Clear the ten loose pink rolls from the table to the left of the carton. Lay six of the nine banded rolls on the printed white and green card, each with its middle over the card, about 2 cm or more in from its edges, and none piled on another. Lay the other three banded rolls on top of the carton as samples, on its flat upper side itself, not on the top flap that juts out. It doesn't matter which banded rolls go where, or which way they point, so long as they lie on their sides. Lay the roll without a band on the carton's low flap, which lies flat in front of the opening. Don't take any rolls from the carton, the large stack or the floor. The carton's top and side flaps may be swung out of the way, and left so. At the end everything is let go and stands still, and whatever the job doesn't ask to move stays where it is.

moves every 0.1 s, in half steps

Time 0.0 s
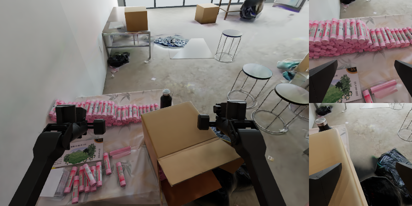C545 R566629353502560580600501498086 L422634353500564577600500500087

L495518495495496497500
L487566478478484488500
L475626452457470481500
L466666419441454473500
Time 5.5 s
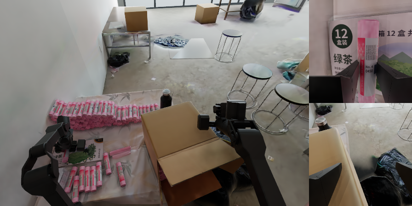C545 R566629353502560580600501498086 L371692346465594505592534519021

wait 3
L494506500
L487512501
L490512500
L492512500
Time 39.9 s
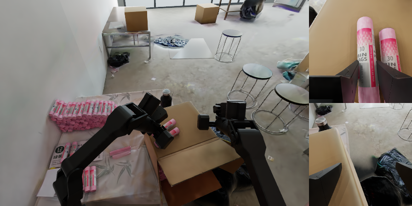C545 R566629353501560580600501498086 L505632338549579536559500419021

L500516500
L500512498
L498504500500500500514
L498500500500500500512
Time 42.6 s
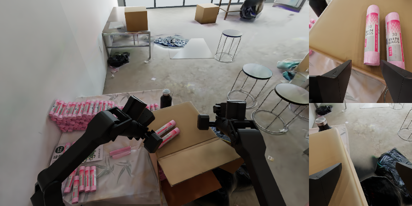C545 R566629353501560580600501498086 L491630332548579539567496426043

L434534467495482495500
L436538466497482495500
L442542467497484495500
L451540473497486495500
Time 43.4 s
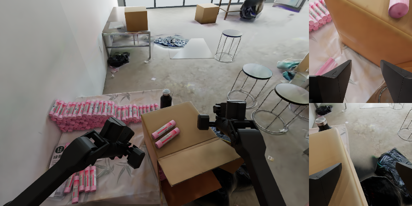C545 R566629353501560580600501498086 L475641323544578544578491439043

hold
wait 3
L494502500
L477514500500492502500
L456528501500480502500
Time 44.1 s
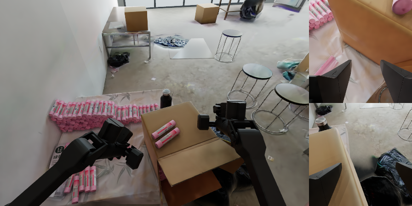C545 R566629353501560580600501498086 L472643323543578545580491441043

L436544501499470504500
L416558500499462504500
L402570494501458504500
L394582488501454504500
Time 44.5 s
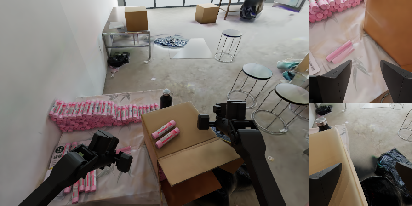C545 R566629353501560580600501498086 L455655322527579555593493464043

L391590481501450504500
L393596475501450504500
L398598470501450504500
L405598468501452504500
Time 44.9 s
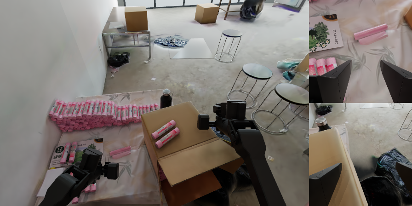C545 R566629353501560580600501498086 L434674317504579561600497498043

L416592467503456505500
L425584469503460505500
L441570473503466503500
L458552479501474502500
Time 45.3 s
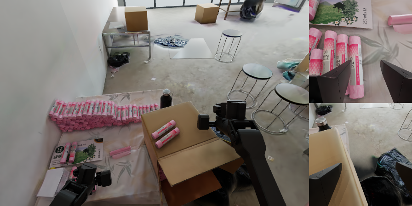C545 R566629353501560580600501498086 L421690311486578561597499524043

L476530488502486500500
L489512495
L496504499
hold
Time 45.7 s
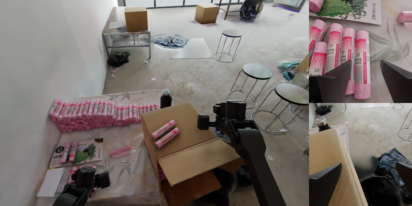C545 R566629353501560580600501498086 L419693310483577561596499528043

hold
hold
L500508502500500500491
L501516504500500500491
L501522502
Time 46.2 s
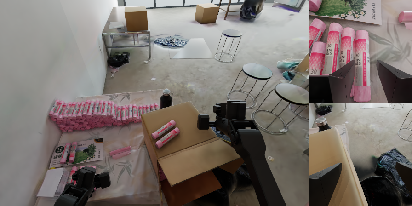C545 R566629353501560580600501498086 L419694311483577562596498528034

L502522500
L500516500
L504512501
L508512502
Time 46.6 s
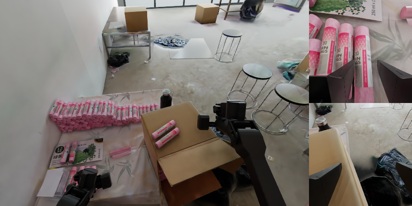C545 R566629353501560580600501498086 L419697311483577562596498528034

L506510501
L503508503
L504512501
L504512501
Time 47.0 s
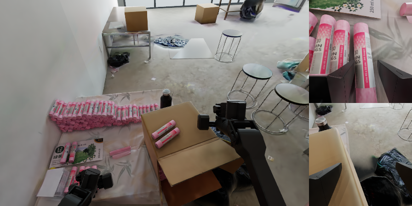C545 R566629353501560580600501498086 L420699311483577562596498528034

L502506500500500500481
L500502500500500500481
L500500500500500500490
L500500500500500500493
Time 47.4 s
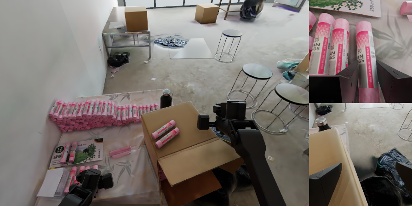C545 R566629353501560580600501498086 L421700312483577562596498528022

L500500500500500500493
L500500500500500500494
L500488500500500500504
L500478498
L500482500
L500482500500500502490
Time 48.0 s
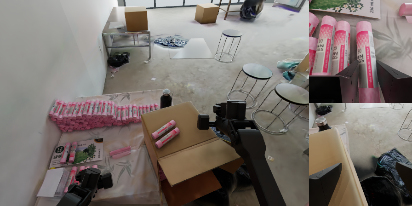C545 R566629353501560580600501498086 L420697311483577561596499528021

L500474500
L502480500500500500504
L500494500
hold
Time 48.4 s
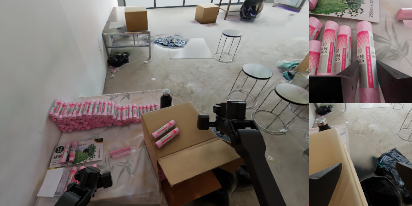C545 R566629353501560580600501498086 L420695311483578561596500528021

hold
L503492505502504500500
L517474516503508497500
L534450529505516495500
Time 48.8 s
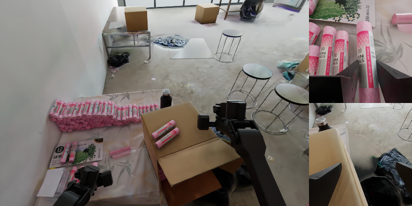C545 R566629353501560580600501498086 L423691313486576563597497525021

L553426542508524494500
L568406550510530492500
L583392556513534491500
L595382557515538489500
